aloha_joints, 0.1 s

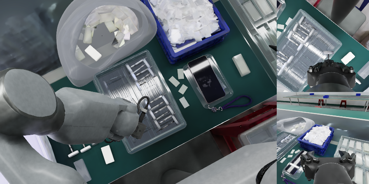R joints 83 -73 -86 115 5 -29 -79, 300 -449 216, 75 34 -57, 41 -91 0, 89. L joints 129 84 -54 -119 -38 23 16, 284 109 78, 0 0 -100, -63 78 0, 5. Camera 170 102 1144, 18 -9 -98, -46 -89 0
[2.258, 1.468, -0.939, -2.071, -0.672, 0.396, 0.275, 0.05, 1.455, -1.268, -1.502, 2.011, 0.091, -0.499, -1.384, 1.00]

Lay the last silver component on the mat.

[2.269, 1.449, -0.919, -2.057, -0.536, 0.351, 0.310, 0.00, 1.455, -1.268, -1.502, 2.011, 0.091, -0.499, -1.384, 1.00]
